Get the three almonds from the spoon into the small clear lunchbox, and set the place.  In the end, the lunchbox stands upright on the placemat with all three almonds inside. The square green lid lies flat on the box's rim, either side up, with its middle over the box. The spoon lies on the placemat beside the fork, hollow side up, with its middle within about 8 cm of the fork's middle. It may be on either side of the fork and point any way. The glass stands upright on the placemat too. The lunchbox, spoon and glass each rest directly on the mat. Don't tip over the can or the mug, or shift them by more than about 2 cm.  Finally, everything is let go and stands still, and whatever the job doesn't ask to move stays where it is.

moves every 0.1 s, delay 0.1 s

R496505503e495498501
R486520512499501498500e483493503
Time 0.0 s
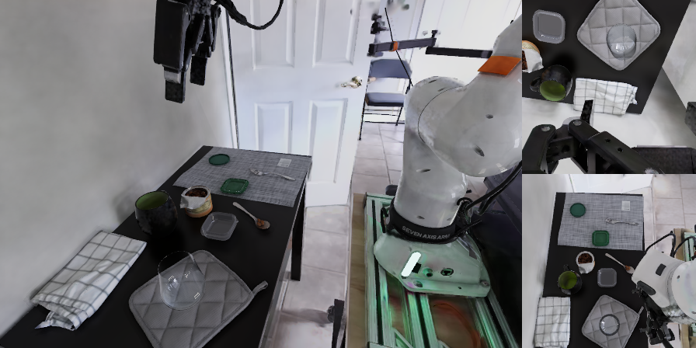C532 R470525343475597501490498401083e606467351

R472543524498503496500e463486507
R459571540497504493500e440480512
R452599554498506491500e417478516
R454622564498506488500e400481520
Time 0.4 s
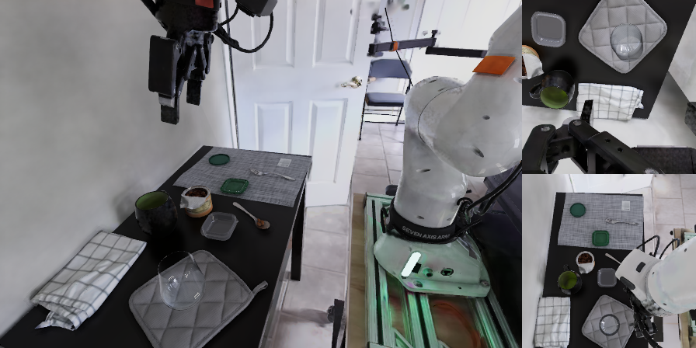C532 R463540351479598499485496401083e596464353

R467594548499503491500e421488516
R476601548499503491500e417495518
R486605550500503491500e417503520
R498616555501503490500e414510522
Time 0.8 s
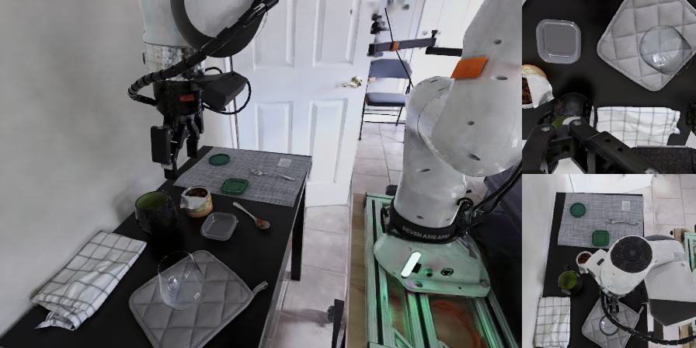C532 R455573366489599498478496402083e571461359

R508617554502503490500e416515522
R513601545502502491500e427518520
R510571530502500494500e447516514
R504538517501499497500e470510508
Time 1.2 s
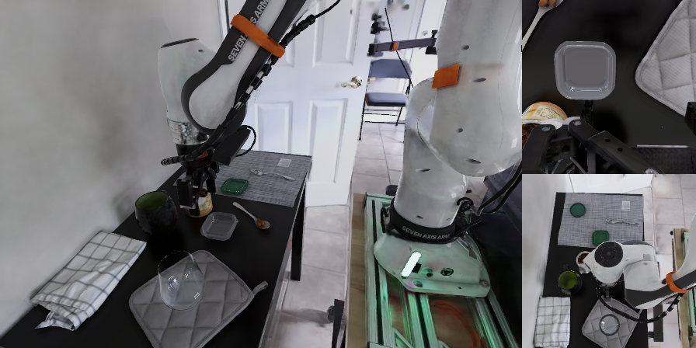C532 R460605380500600499473499404083e552464364

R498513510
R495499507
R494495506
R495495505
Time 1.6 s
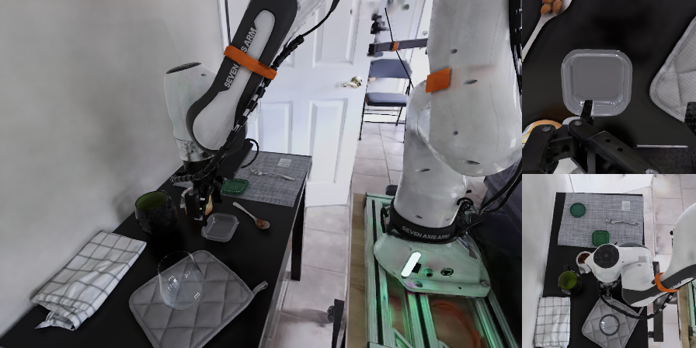C532 R461610381501600499473499404083e547466365

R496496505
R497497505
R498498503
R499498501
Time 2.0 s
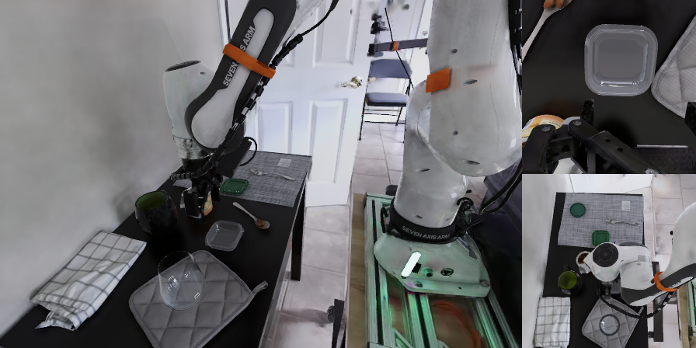C532 R460609382500600500474500403083e547466365

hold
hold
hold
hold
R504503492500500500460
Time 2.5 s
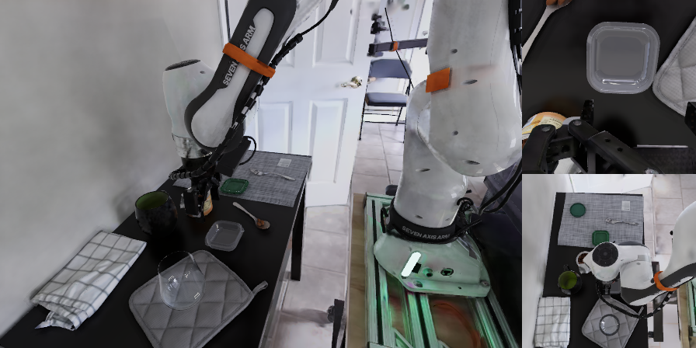C532 R459609382500600500475500403083e547466365

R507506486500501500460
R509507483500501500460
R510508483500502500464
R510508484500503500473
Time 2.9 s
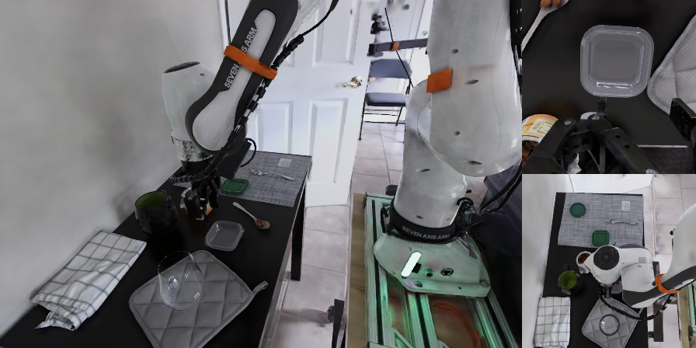C532 R460610379501600500477500403051e547466365

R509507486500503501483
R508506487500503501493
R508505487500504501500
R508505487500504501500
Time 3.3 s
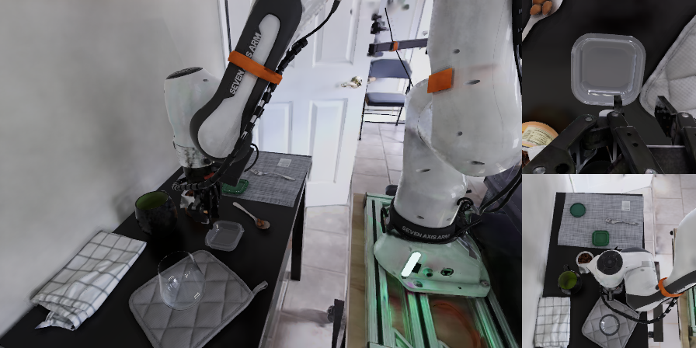C532 R462611376501600500477500403034e546466364

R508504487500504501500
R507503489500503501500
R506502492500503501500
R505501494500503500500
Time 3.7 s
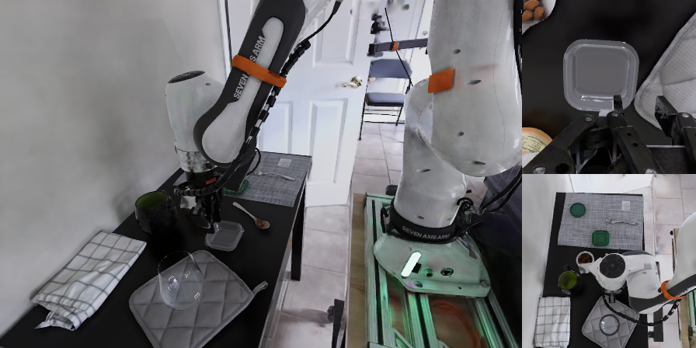C532 R463612374500600500476500403034e546466364

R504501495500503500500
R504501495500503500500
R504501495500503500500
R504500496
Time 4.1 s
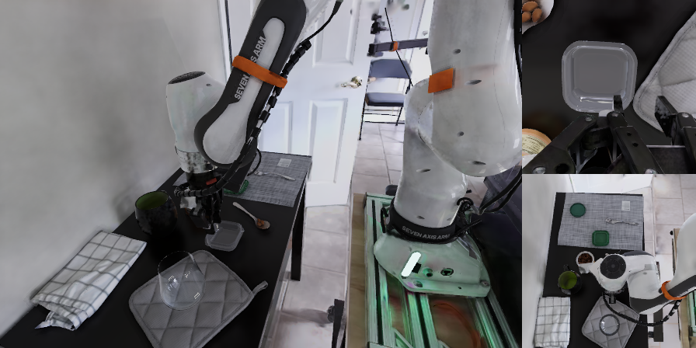C532 R463612373501600500475500403034e547466364

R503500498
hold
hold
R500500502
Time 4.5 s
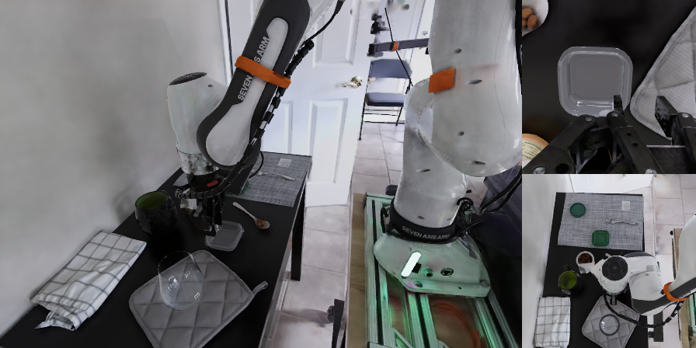C532 R464612372501600500474500403034e547466363

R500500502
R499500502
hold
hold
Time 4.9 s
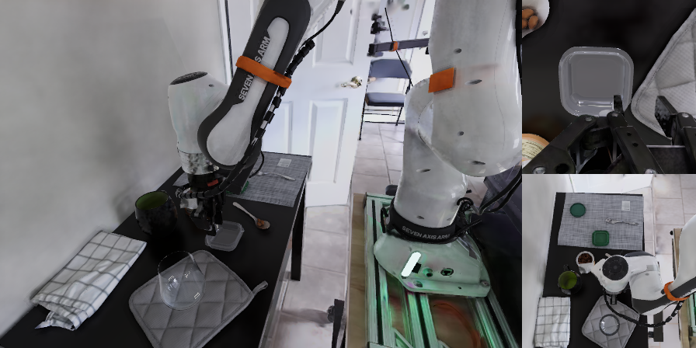C532 R464612373500600500474500404034e547466363

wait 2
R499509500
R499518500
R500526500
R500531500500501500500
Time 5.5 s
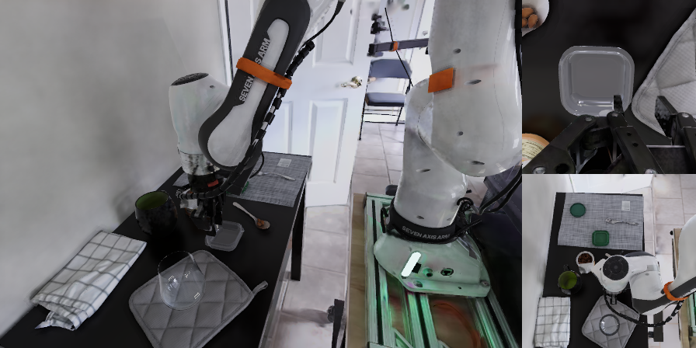C532 R464614373500600500474500404034e546466364

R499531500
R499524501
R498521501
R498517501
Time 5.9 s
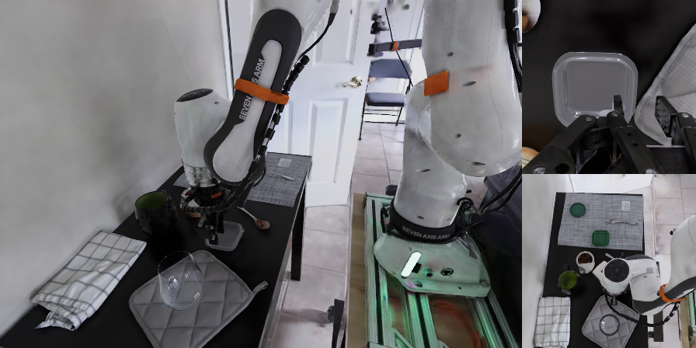C532 R465621372499600500473500404034e541468364

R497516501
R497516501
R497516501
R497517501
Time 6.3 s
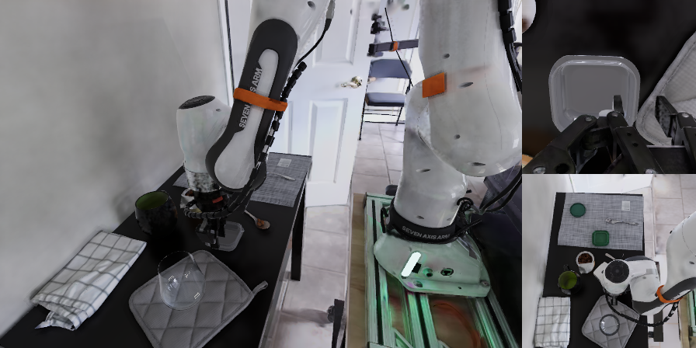C532 R465624372499600500473499404034e538470365

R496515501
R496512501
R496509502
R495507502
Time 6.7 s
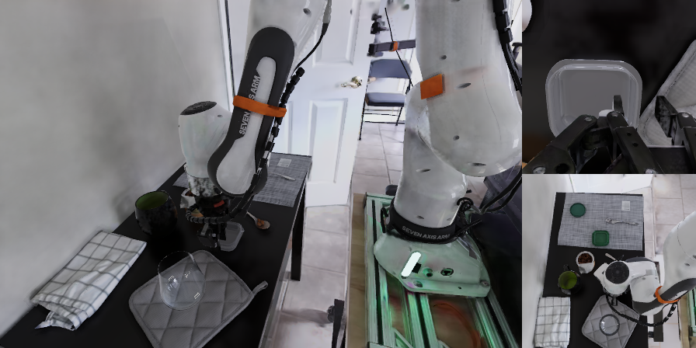C532 R465626372499600500473499404034e536471365

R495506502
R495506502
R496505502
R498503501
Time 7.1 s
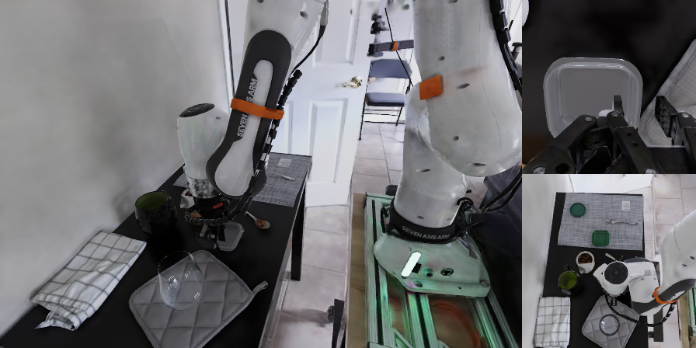C532 R464627372500600500473500404034e535471365

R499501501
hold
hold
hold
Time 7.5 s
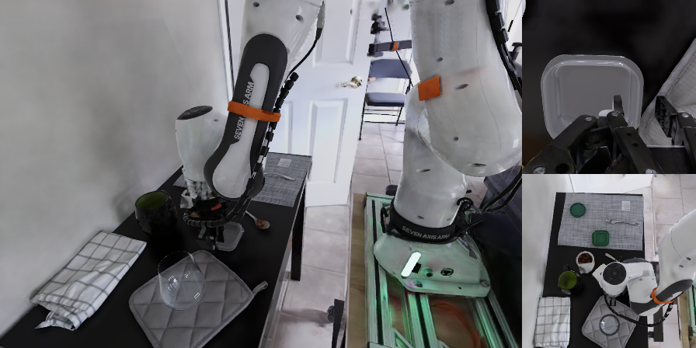C532 R464628373500600500473500404034e534472365

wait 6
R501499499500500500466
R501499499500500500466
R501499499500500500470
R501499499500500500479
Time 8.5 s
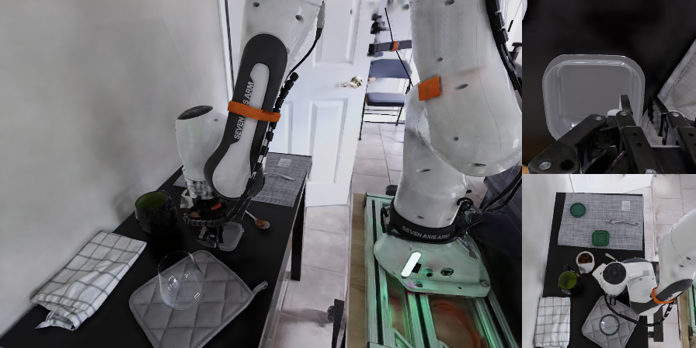C532 R464628373500600500473500404011e534472365

R501500499500500500489
R501500499500500500492
R501500499500500500492
R501500499500500500492
R501490500
R501480500
R502465500
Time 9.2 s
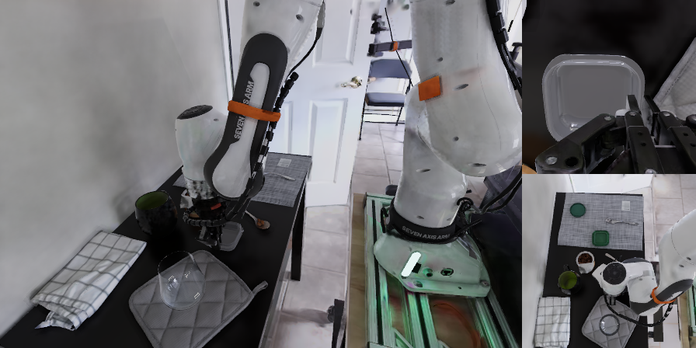C532 R463626373499600500473500404007e536471365

R505454500
R506463499
R507475499
R508489498
